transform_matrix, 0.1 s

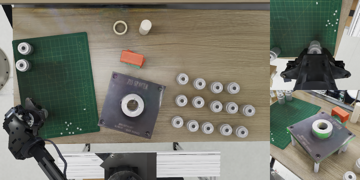R 209 227 93, -3 -2 -100, -99 -12 4, 29. Camera 311 2 866, -5 -5 -100, -1 -100 5
matrix: 0.117 -0.993 -0.033 0.209 -0.993 -0.116 -0.025 0.227 0.021 0.036 -0.999 0.093; gripper: 0.029

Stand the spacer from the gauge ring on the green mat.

matrix: 0.121 -0.992 -0.030 0.207 -0.992 -0.121 -0.021 0.240 0.017 0.033 -0.999 0.075; gripper: 0.000
